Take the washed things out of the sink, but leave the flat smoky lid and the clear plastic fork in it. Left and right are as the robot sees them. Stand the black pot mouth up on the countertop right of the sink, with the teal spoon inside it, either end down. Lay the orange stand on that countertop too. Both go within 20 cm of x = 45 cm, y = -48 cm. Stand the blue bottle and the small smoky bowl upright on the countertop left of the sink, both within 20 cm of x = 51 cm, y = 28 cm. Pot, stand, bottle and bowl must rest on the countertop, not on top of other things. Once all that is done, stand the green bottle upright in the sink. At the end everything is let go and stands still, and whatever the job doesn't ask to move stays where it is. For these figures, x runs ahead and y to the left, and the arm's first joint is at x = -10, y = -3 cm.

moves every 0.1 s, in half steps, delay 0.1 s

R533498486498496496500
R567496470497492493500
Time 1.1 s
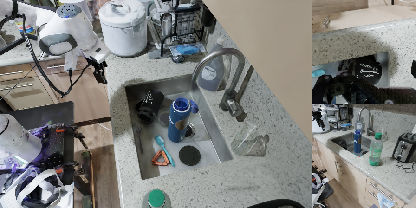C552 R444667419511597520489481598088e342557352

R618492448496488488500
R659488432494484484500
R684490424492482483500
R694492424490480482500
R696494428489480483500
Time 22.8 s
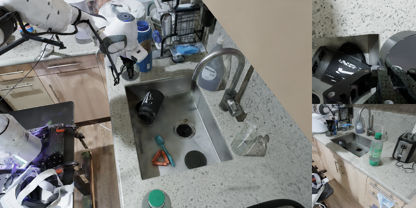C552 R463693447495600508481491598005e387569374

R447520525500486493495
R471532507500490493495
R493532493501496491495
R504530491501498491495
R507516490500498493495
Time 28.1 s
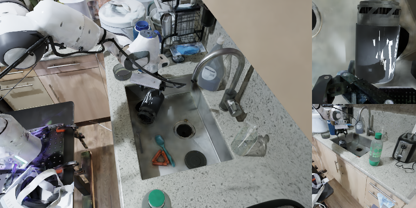C552 R493707427501600500405501532088e406581372

R496500499
R494498501
R496496502
R497496501
hold
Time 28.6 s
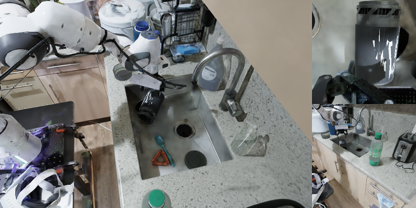C552 R493707428500600500405500532088e406582372

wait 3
R498530496500502500500
R497560493500504500500
R496586492
R500604493500506500500
R504598493499506497500
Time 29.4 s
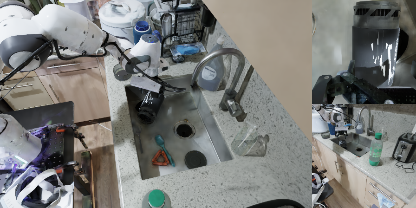C552 R492713427498600500405498533088e408584372

R508584496499504494500
R510562499499504494500
R513544502497504493500
R515528503498502492500
R516518501497502491500
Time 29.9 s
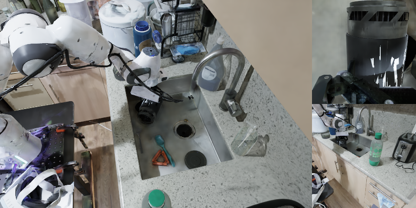C552 R491726426496600502406496534088e413590374

R513514502496502492500
R512512500496502492500
R512512500496502492460
R512512500497502493460
R509512501496502495460
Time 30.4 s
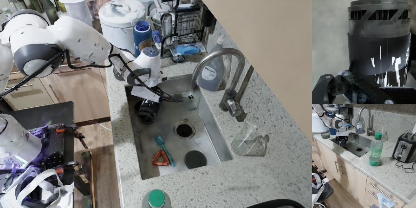C552 R492726426498600501406498534082e413590374

R503514499498502496460
R493522496497502501460
R488528492499502502460
R488528492499502502460
R488528492499502502460
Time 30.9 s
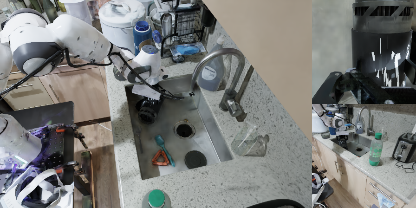C552 R494724427500600501406500534069e412590375

R488528492
R488528492
R488528492
R488528492
R488528492
R488528492
R488528492
R488528492
R488528492
R488528492
R488528492
R488528492
R488528492
R488528492
R488528492
R488528492
R488528492
R488528492499500502519
R488528492499500502519
R488528492499500502519
R492522495499500502513
